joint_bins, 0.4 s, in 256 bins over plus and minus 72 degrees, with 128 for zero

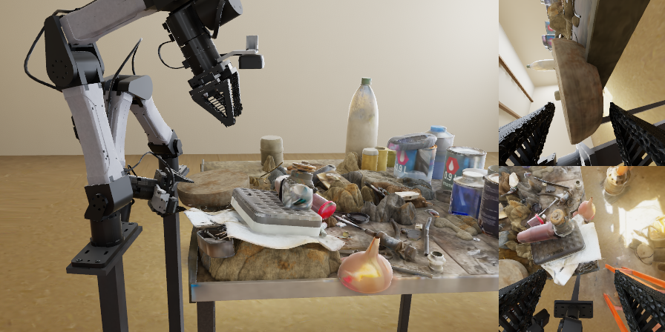R joints -14 78 99 -84 -7 -12, 277 -285 303, 46 1 -89, 0 -100 -2, 94. L joints -98 134 64 -85 -47 -71, 99 51 18, 82 49 -29, -26 -14 -96, 79. Camera 391 -1081 442, -10 95 -28, 99 10 1

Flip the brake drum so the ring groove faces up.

128 128 128 128 128 128 255 128 128 128 128 128 128 46
